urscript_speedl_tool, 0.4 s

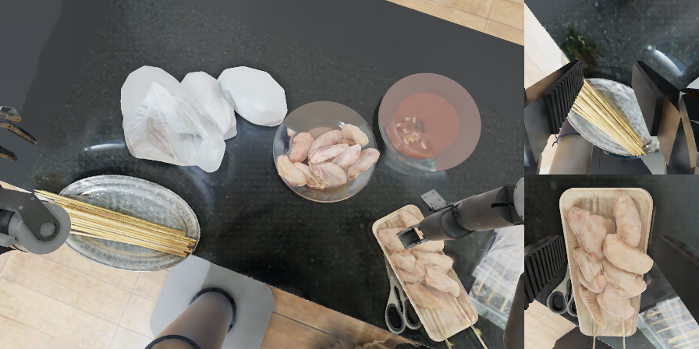R 309 725 21, 4 100 -6, 90 -1 44, 70. L -478 704 179, 20 96 -19, 73 -1 69, 41. Camera 832, 0 99 17, 100 0 0

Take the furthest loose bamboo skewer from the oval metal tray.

speedl(in_tool([0.180, -0.005, -0.007, -0.07, -0.03, -1.85]), a=5) # right
rq_move(53) # right
speedl(in_tool([-0.037, -0.138, 0.089, -0.33, -0.49, -0.90]), a=5) # left
rq_move(98) # left
